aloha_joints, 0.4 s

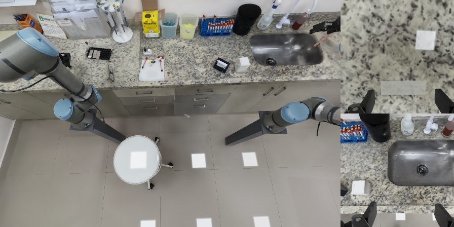R joints -73 -53 -112 -79 84 15, 363 -715 399, 47 2 -88, 2 -100 -1, 87. L joints -47 -90 -138 -41 91 126, 357 813 22, 0 0 -100, -99 -13 0, 88. Camera -309 27 1039, 32 2 -95, 2 -100 -1
[-0.823, -1.564, -2.404, -0.724, 1.582, 2.193, 1.00, -1.268, -0.927, -1.950, -1.381, 1.470, 0.259, 1.00]

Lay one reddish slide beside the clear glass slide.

[-0.969, -1.628, -2.303, -0.761, 1.585, 2.082, 1.00, -1.268, -0.927, -1.950, -1.381, 1.470, 0.259, 1.00]
